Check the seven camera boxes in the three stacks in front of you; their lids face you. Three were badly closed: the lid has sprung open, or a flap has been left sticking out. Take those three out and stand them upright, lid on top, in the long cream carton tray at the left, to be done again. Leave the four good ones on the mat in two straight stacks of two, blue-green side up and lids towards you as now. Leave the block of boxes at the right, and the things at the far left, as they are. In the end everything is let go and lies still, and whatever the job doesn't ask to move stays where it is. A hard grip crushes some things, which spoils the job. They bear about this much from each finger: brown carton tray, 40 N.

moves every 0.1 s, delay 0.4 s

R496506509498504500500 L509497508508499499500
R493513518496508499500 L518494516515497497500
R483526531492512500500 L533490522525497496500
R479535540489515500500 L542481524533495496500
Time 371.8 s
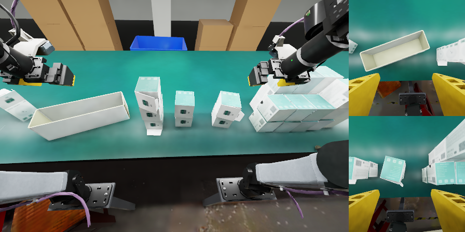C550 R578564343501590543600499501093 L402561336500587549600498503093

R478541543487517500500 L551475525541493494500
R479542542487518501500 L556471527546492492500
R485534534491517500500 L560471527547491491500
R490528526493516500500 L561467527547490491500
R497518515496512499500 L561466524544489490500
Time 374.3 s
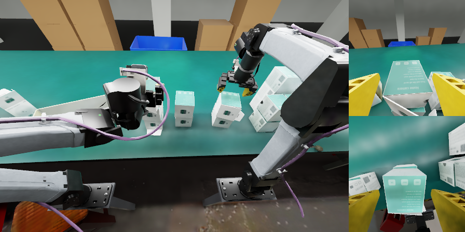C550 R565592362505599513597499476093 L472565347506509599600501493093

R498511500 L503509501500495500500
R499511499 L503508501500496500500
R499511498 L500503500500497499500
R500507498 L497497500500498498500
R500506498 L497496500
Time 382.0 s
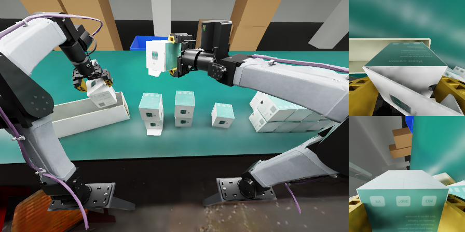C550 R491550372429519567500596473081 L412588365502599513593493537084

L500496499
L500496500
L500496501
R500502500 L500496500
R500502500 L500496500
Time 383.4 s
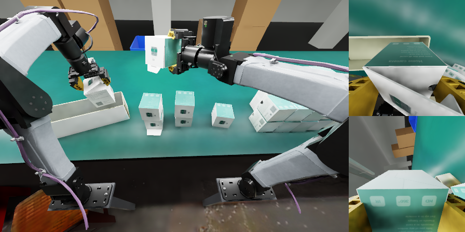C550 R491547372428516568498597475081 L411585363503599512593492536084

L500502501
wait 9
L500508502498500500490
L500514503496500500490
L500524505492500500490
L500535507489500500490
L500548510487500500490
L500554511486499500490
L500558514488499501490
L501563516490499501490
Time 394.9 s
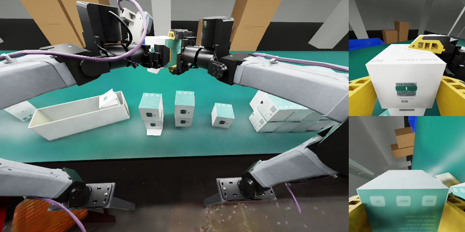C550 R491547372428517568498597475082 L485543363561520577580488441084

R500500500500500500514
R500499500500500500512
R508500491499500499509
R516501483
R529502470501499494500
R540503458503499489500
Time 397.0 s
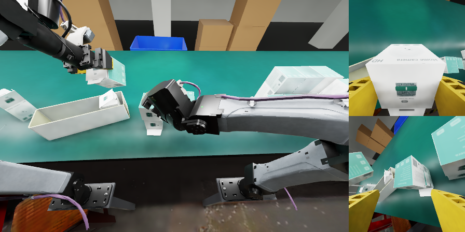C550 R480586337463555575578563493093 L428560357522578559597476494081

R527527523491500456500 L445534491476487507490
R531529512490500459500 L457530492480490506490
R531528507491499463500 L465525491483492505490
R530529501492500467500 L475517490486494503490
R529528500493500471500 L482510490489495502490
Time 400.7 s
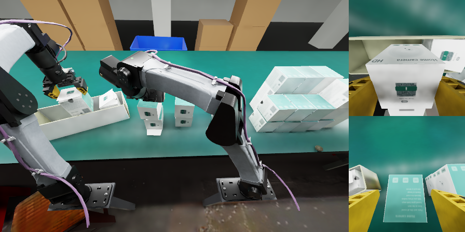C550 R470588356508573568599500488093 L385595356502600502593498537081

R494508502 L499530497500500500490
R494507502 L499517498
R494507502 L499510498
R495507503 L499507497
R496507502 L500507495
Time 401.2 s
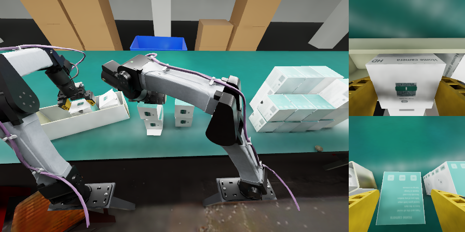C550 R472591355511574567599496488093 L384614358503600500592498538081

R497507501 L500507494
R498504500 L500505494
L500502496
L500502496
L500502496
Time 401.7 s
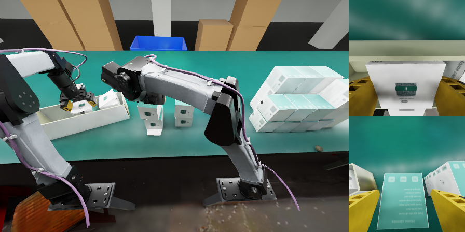C550 R471592356511573568599497486093 L384616358502600501592498538081

L500502496
L500502497
L500502497
L500502497
L501502497
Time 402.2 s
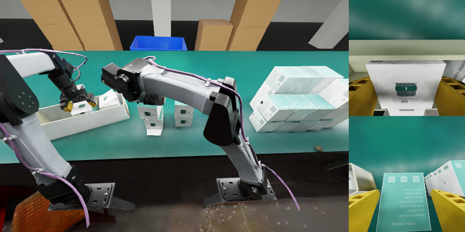C550 R471593356512573568599497486093 L384616358502600501592498538081

L500502497
L500502497
L500502497
L501502497
R499500499 L501502497
R497500498 L500502497
R497500498 L500502497
R498500499 L500502497
R499497500 L501502497
R500495501 L501502497
R500494501 L500502497
R500495501 L500502497
R501496501 L501502497
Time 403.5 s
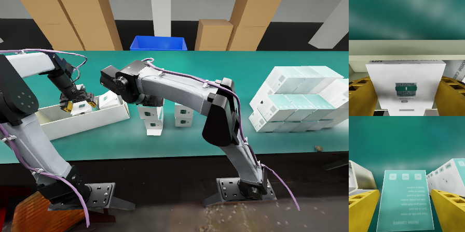C550 R470594355512573568599496487093 L384616358502600502592497538081

R501498500 L501502497
L500502497
L501502497
L501502497
L501502497
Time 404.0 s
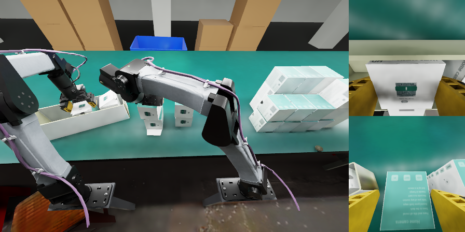C550 R469593356511573568599498487093 L384616358502600502592497538081

L501502497
L500502497
R501501500 L501502497
R502501500 L501502497
R502501500 L500502497
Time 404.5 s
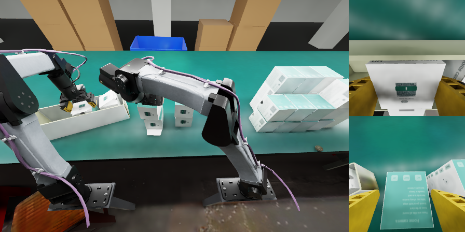C550 R469593356511573568599498486093 L384616358502600502592497538081

R502501500 L501502497
R502501500 L501502497
R503501500 L500502497
R503501500 L501502497
R503501500 L501502497
R502499500 L500502497
R501497500 L501502497
R501496501 L501502497
R500495501 L500502497
R499494501 L501502497
R499494500 L501502497
R499494500 L501502497
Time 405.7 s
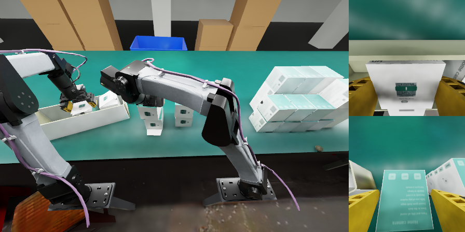C550 R470595355513573567599495486093 L384616358502600502592497538081

R497498502501500503500 L500502497
R495503503501500504500 L501502497
R496513503501500504500 L501502497
R496522502501500503500 L501502497
R498521500500500502500 L501502497
R498516500500500501500 L500502497
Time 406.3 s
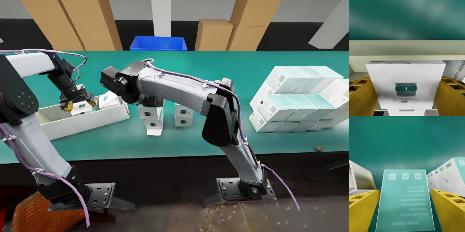C550 R470595355512573567599496486093 L384616358502600502592497538081

R498506500 L501501497498500500514
R498501501 L501501496498500500513
R498498501501500502479 L501489494497500500510
R499497500501500502479 L502475496498500500500
R500498500500500502487 L504460501504501500500
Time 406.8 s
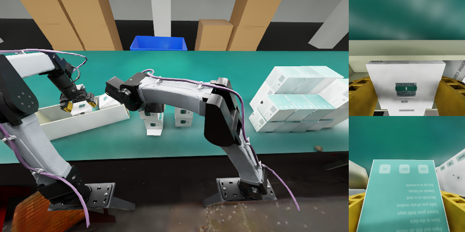C550 R470604355513573567599495486093 L384616358502600502592497538082

R500498500500500502488 L503448508511502501500
R503488498499500499488 L511442519528504504500
R506479496498500497488 L518434527543507508500
R508459497499499497490 L539434527552507508500
R508444498 L555438530555507507500
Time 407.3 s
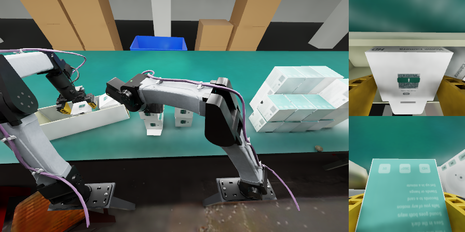C550 R470604355512573567599496486085 L384615354504600496592498539093

R520435500502498500490 L571449532555507507500
R533435500502497500490 L576454532555504506500
R553443502501497498490 L577459529554502505500
R567441504501497499490 L576459528554499504500
R575450505502497500490 L576462526553497502500
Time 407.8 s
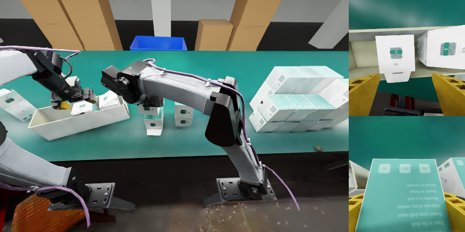C550 R471594355511573568599497486085 L392601351497596528594494533093

R575460507503496502490 L577463523551496500500
R572478508502496502490 L577465519549496497500
R566488512503495503490 L577465515547496494500
R563499515503494503490 L574473512541496492500
R560505516504493504490 L572478508537497491500
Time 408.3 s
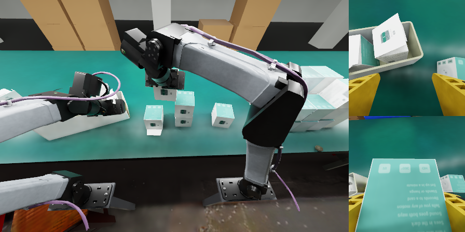C550 R494571356511571569599498487085 L429604349496572570599495511093

R557511517505493505490 L562478506532497490500
R554513519506493505490 L555478504528499490500
R549519520507493505490 L543478503523500491500
R546522521507493505490 L535484501518501494500
R536525520507494504490 L526488500513502497500
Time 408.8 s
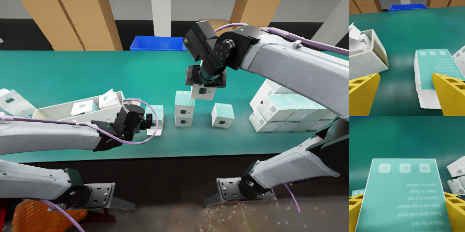C550 R531572357514573567599496484085 L458612347498544590600503500093

R528523520508494504490 L520492499508503499500
R515519520508495504490 L515493499506503499500
R509516519509496505490 L514493498504503499500
R500508518509496504490 L514494498503503499500
R496504516508496504490 L514494498503504499500
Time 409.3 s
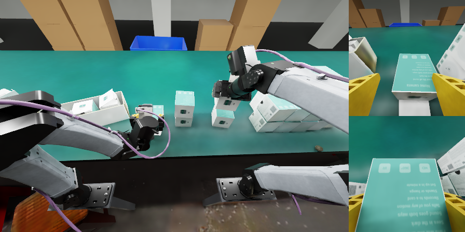C550 R559589357517576563598495480085 L469612348499526597600501501093

R492494517508496504490 L514494498503503499500
R492489517509496504490 L514494498503503498500
R493487517508496504490 L513494498502503498500
R493488516508497504490 L510494500501502498500
R493488515507497504490 L507494502
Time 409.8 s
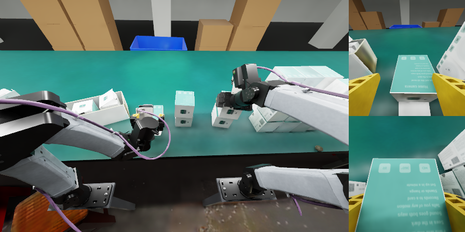C550 R565601356517578560598494480085 L469611348499524597600502501093

R493488515507497504490 L505494503
R494489513506497503490 L505494503
R495491511505498502490 L504495502
R496493508504499502490 L503496502
R498495506 L502498501
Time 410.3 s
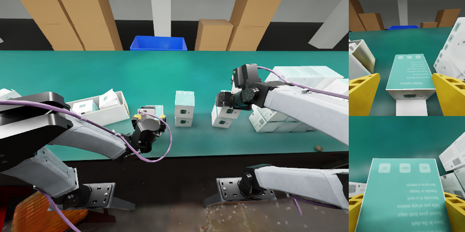C550 R565601357516577562598495480085 L471611346501523597600502499093

R499496504 L501498501
R500498502
R500498502
R500498501
R500498501
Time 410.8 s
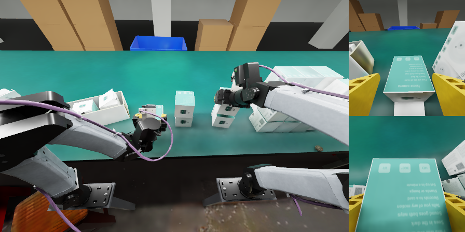C550 R563599360512574566598499482085 L472610347501522597600501499093

R500498501
hold
hold
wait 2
R501505500500500498490 L502501500
R502510500 L504504500
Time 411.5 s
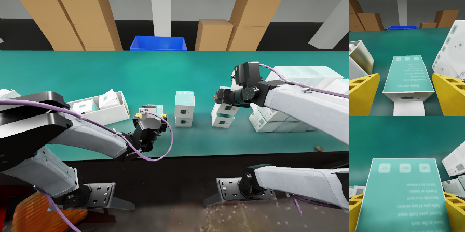C550 R563598360512573567598499483085 L473610347501523597600502498093

R502514498499499497490 L504504499
R503518496498499497490 L503505499
R503519494497499496490 L501504499
R503519493496500497490 L501504499
R503516493497500497490 L501504499
R503514494497500497490 L501504499
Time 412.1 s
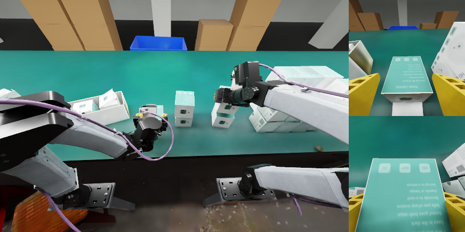C550 R563598361512573568598500483085 L473610347501522597600500498093

R503514493497500497490 L501502499
R503514493497500497490
R503512494498500497490
R503506496 L499498500
R502501499
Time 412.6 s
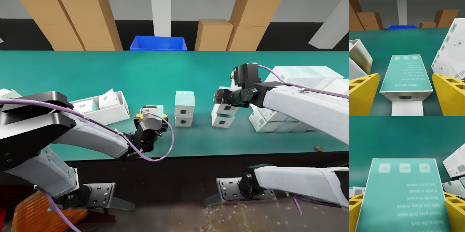C550 R563599361512573567599499483085 L474612347502523597600501498093

R501498501
R500498501
R500499500
hold
hold
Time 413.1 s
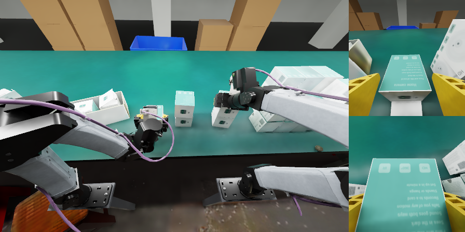C550 R564603360514574566599496483085 L474611347502523597600500498093

R500504498 L500504501501500499500
R499508498499501500490 L501507501502500497500
R499506498499501500514 L501515501502500497500
R499503499499501500509 L500521500502500498500
R499496495497500500507 L499527499
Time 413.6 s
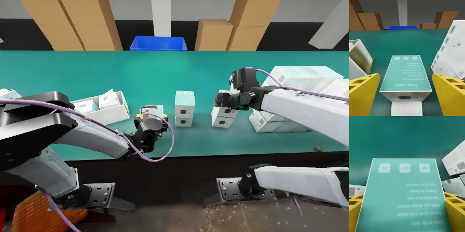C550 R564603360514574566598496483085 L474611347501522598600500499093

R499492489493500499500 L498530497500501500500
R499475487492500500500 L497526496499501501500
R499459487492500500500 L496522496498501502500
R499451484493500500500 L496513496
R500454479492500500500 L496507496
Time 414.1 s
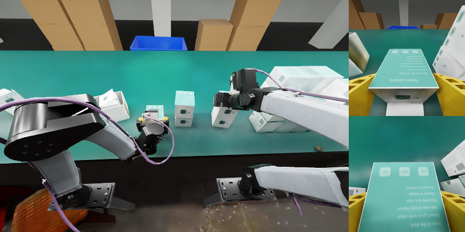C550 R565603361516572567598495482092 L474619348500520598600499500093

R500468473491499500500 L496505496499501501480
R499476472491499500500 L496505496499501501480
R498487474491499500500 L496505496499502502486
R497491479492499500500 L496505496499502502488
R498498483492499501500 L495498496497502505488
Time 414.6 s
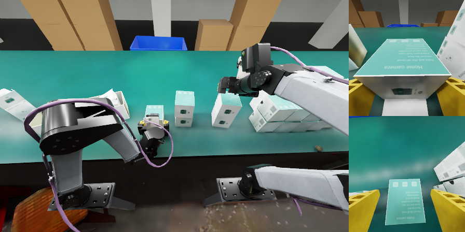C550 R565584362516570570598496481092 L474624348500521598600499500093

R499503486493500501500 L494492496495501508488
R498504487493500501500 L494481495492502508490
R498504488494500501500 L495470495491503506490
R498504488494500501500 L493460495490502502490
R498503489494500501500 L490454495490501499490
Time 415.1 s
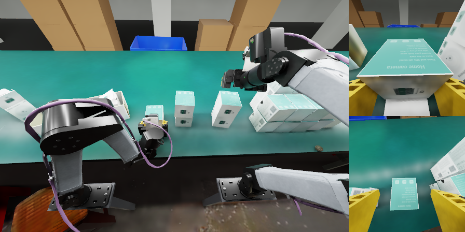C550 R565575358516570570598496482092 L474624347500521598600499500085

R498503490495500501500 L483452496488500499490
R499503492496500501500 L478449498488499498490
R499505493496500501500 L467446499487498497490
R499504496 L459446497486498498490
R499502498 L450445495484498497490
